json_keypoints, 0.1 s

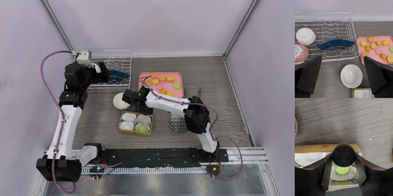R 242 41 90, 44 -12 -89, -18 -98 4, 45. L 355 264 322, 94 -18 -29, -14 -98 14, 90. Camera -169 15 944, 50 1 -86, -1 -100 -2
{"right": {"points": [188.9, 54.6, 196.5, 247.4, 72.7, 88.3, 235.9, 8.5, 91.0]}, "left": {"points": [242.4, 285.1, 356.5, 347.4, 209.9, 329.6, 363.2, 317.3, 314.4]}}

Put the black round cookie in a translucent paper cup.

{"right": {"points": [168.6, 57.9, 206.0, 228.7, 73.0, 99.8, 219.7, 20.8, 100.5]}, "left": {"points": [242.4, 285.1, 356.7, 347.4, 209.9, 329.9, 363.2, 317.3, 314.7]}}
